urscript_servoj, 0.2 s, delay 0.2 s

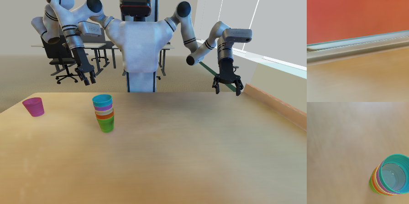R joints 27 75 -82 -125 -100 -107 161, 281 -216 213, 23 25 -94, 93 -34 14, 34. L joints -9 -114 46 116 130 89 -151, 421 327 228, 79 -21 -58, -26 -97 0, 64. Camera 857 25 424, -87 6 -48, 6 100 2
servoj([0.4688, 1.3128, -1.4387, -2.1774, -1.7499, -1.8722, 2.8051]) # right
rq_move(119) # right
servoj([-0.1637, -1.9841, 0.8077, 2.0203, 2.2699, 1.5582, -2.6349]) # left
rq_move(0) # left

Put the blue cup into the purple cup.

servoj([0.5726, 1.3793, -1.5536, -2.1558, -1.8356, -1.8576, 2.8928]) # right
rq_move(118) # right
